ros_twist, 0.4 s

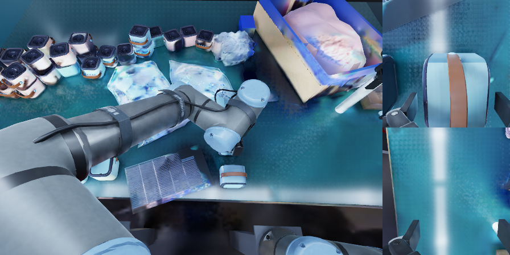R 379 -479 333, 0 0 -100, 100 0 0, 88. L 369 -147 74, 0 0 -100, 100 1 0, 88. Camera 78 -3 766, 45 2 -89, 3 -100 -1

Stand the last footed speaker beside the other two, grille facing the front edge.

right_twist: {linear: {x: 0.000, y: 0.000, z: 0.000}, angular: {x: 0.00, y: 0.00, z: 0.00}}
right_gripper: {position: 0.088}
left_twist: {linear: {x: -0.010, y: 0.090, z: 0.133}, angular: {x: 0.01, y: 0.01, z: -0.32}}
left_gripper: {position: 0.088}
